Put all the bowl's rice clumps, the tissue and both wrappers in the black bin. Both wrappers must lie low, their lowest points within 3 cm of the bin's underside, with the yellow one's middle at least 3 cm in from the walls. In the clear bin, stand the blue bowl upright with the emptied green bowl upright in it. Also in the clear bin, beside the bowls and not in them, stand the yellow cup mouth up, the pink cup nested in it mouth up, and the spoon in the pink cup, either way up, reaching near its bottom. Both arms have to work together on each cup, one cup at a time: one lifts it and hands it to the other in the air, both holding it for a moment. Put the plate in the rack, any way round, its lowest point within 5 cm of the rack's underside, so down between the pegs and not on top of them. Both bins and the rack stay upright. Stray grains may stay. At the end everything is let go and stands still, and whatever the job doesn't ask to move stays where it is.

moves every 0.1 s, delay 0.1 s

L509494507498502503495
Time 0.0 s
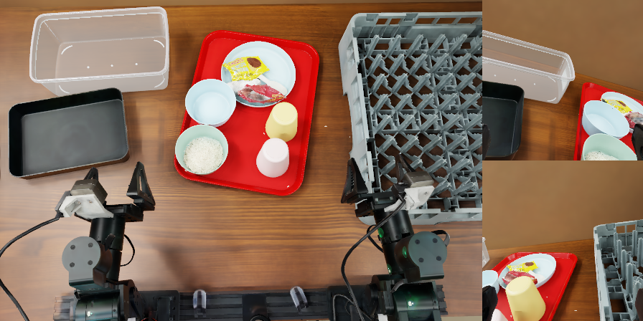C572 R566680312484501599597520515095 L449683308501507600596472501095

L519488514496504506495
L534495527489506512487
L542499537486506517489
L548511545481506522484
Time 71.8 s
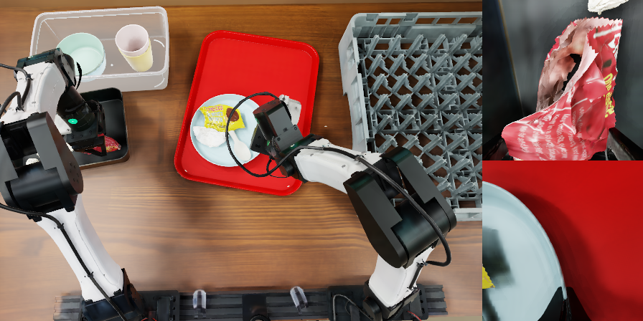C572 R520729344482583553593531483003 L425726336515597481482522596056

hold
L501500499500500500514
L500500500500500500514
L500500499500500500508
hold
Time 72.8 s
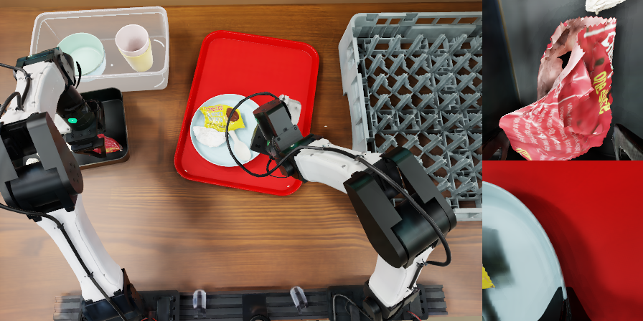C572 R520729344482583553593531483003 L424722337515597481482521596069

L525426515513506505500
L553449510510507504505
L576475509507508503505
L587495514504506502500
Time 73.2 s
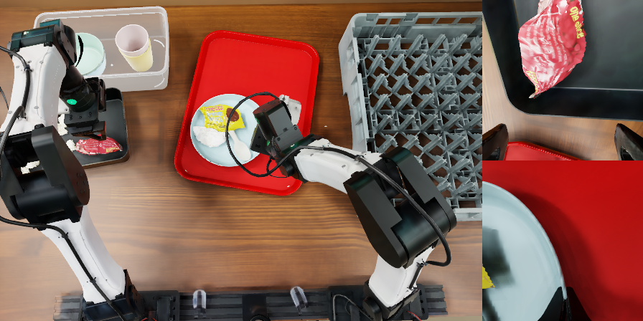C572 R520729344482583553593531483003 L437707342510599491490510599074

L587505517503504501500
L584504519504502502500
L583504520505502502500
L583503518505502503506
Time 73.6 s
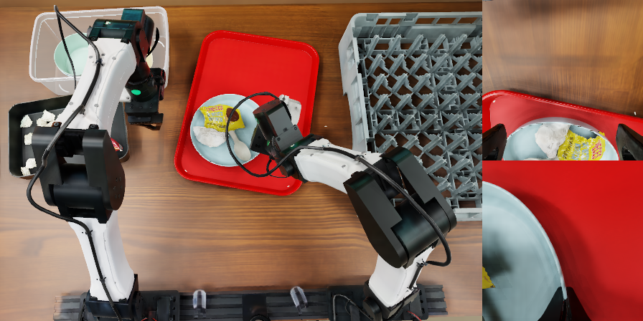C572 R520729344482583553593531483003 L466708349507600494500506600074

L583501518506502503506
L572513515505502503505
L561525511504502504500
L532540501500500504500
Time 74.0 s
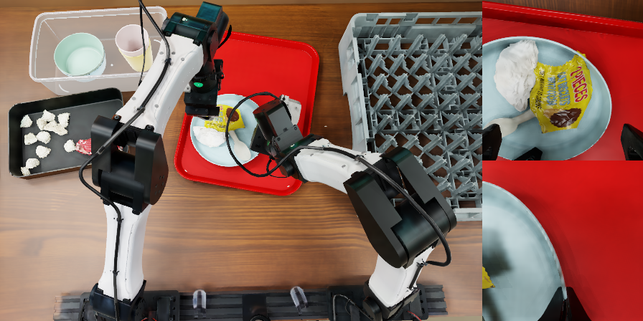C572 R520729344482583553593531483003 L492712355504600501507499600081

L511548495498498504500
L498533489496498504500
L495520488495498504500
L498509493497499502500
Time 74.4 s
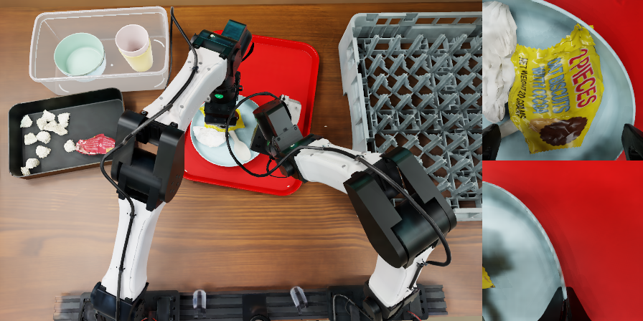C572 R520729344482583553593531483003 L495722355502600501507499600081

L499506494
L500506494
L500506494
L500505495
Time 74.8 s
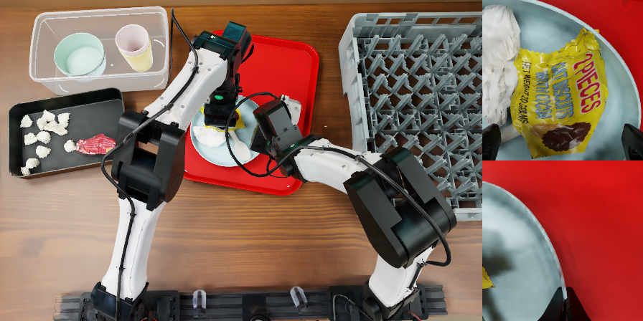C572 R520729344482583553593531483003 L495723355501600500507500600081

L499504497
L500503498
L500502498
hold
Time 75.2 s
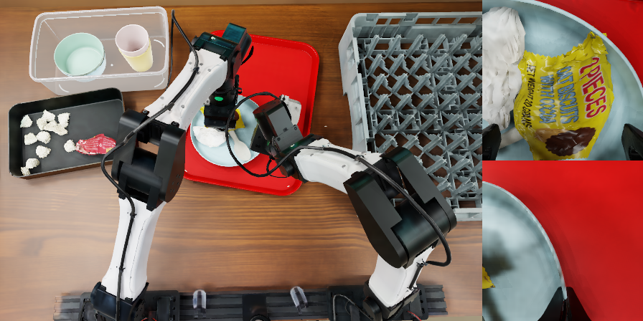C572 R520729344482583553593531483003 L495724354501600499506501600081

hold
hold
hold
L500507501500501500500
L499514501500503500500
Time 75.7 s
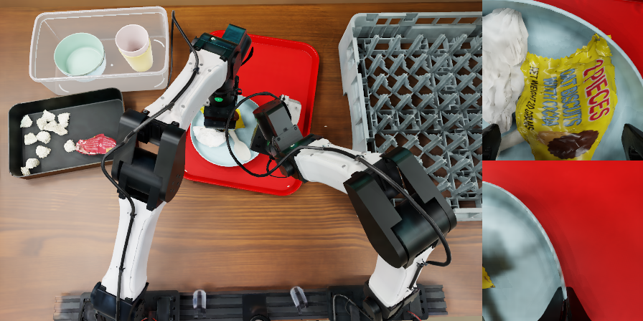C572 R520729344482583553593531483003 L495724354501600499506501600081

L499519501500504500495
L499520499499505501495
L499513499499504500495
L499506499500504500500
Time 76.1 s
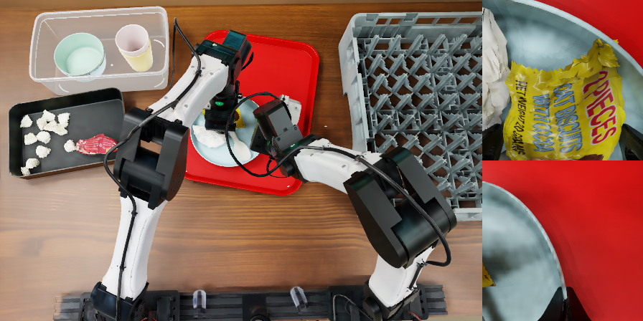C572 R520729344482583553593531483003 L495730354501600499508501600076

L500504499500503500500
L500503499
L500502499
L499502499
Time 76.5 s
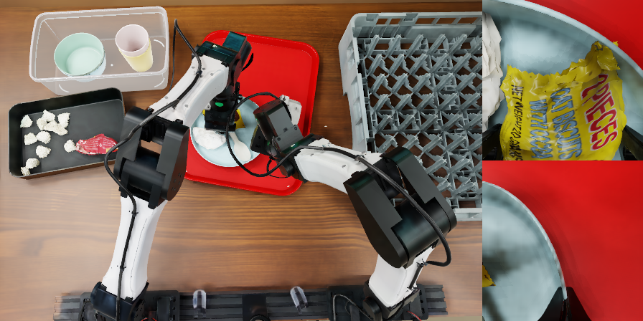C572 R520730343482583552593531482003 L495730354501600499509501600075

L500502499
L500502498
L500502498
L500502498
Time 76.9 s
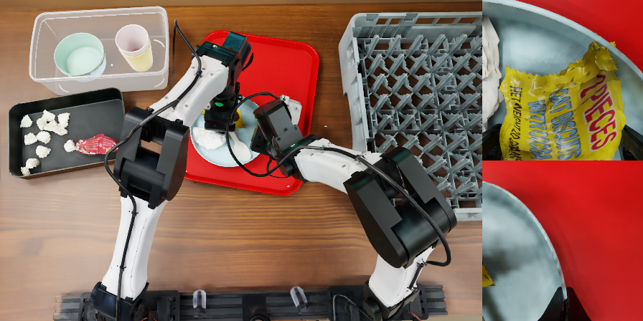C572 R520730343482583552593531482003 L495730354501600500510500600075

L500502498
L500502498
L500502499
L499502499499501500495
L500502499499501500495
L500502498499501500495
L500502497499500500495
L500502497498500500495
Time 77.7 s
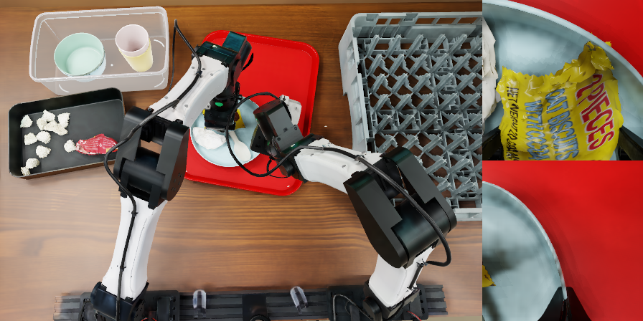C572 R520730344482583552593531482003 L495730355500600500510500599068

L500502497498500500495
L500502498499500500495
L500502498499500500495
L499502497498500500509
